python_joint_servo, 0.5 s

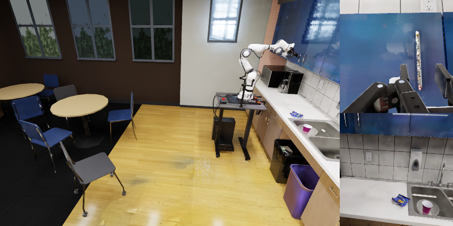R joints -20 -40 14 -132 22 149 -18, 526 -17 707, 84 -3 -55, 3 100 -2, 36. Camera -818 -2785 1165, -12 88 -45, 99 13 0
arm.servo_j([-0.350, -0.701, 0.241, -2.308, 0.381, 2.600, -0.320])
arm.gripper.move(0.036)

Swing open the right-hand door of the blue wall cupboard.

arm.servo_j([-0.342, -0.678, 0.240, -2.261, 0.383, 2.585, -0.318])
